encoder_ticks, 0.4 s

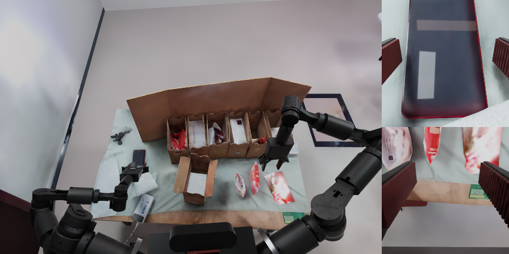R joints -17 14 43 -118 111 104 69, 314 -366 268, -11 -4 -99, 0 -100 4, 63. L joints 60 49 -21 -117 1 77 -99, 488 330 22, 67 -1 -75, -5 -100 -3, 85. Camera -102 14 1300, 55 -1 -84, -6 -100 -3
1857,2203,2538,709,3314,3236,2829,63,2725,2602,1805,715,2056,2923,921,85

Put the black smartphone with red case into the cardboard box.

1857,2203,2538,709,3314,3236,2829,64,2807,2633,1782,715,2163,2931,899,86
